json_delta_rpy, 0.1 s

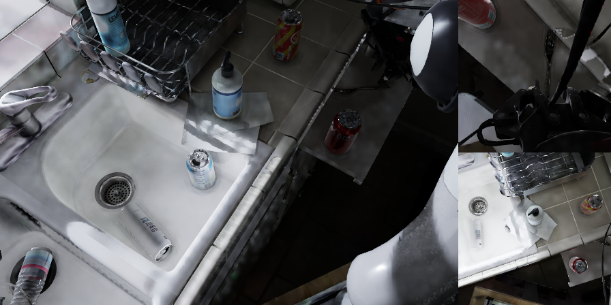R 495 -321 -30, 1 11 -99, 98 -22 -2, 42. Camera 17 319 754, 46 -19 -87, -39 -92 0

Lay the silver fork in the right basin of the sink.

{"arm": {"position": {"x": 0.5, "y": 0.1, "z": 0.1}, "rotation": {"roll": 0.2, "pitch": -0.2, "yaw": 0.0}, "grip": 0.49}}
